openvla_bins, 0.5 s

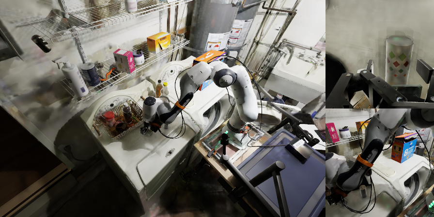R -117 166 1162, -12 62 78, -53 62 -58, 72. Camera 988, 2 -67 -74

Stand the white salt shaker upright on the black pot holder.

128 129 129 128 127 128 220
